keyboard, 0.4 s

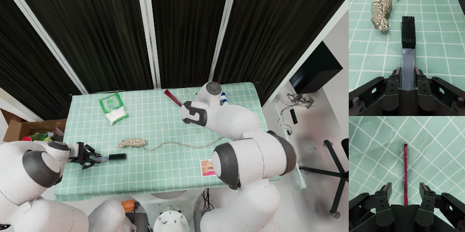R 119 1084 532, -14 98 15, -72 0 -69, 52. L -419 1154 279, 62 79 6, 10 0 -99, 24. Camera 1179, 0 91 42, 100 0 0

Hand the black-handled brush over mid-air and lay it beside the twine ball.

R> x1 L> f1 x24
